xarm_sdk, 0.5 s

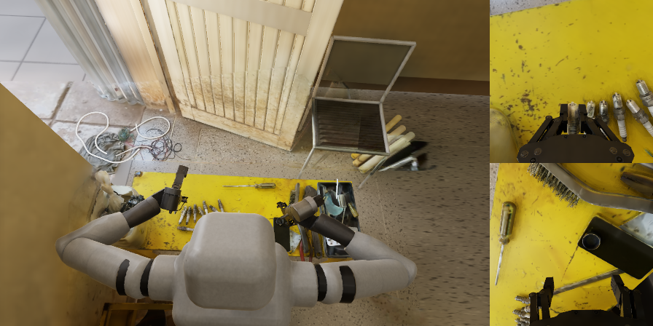R 285 -191 144, 19 11 -98, -85 -47 -22, 71. L 364 276 91, 34 12 -93, -16 -97 -18, 14. Camera -38 -11 1284, 44 -1 -90, 3 -100 2
right.set_servo_cartesian([285.3, -191.3, 144.3, -167.5, 0.1, -60.9])
right.set_gripper_position(835)
left.set_servo_cartesian([363.8, 275.9, 91.3, -169.4, -18.0, -12.4])
left.set_gripper_position(163)

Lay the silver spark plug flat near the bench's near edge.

right.set_servo_cartesian([285.3, -191.5, 144.3, -167.5, 0.0, -60.8])
right.set_gripper_position(844)
left.set_servo_cartesian([337.8, 267.8, 85.5, -172.3, -16.9, -4.5])
left.set_gripper_position(0)
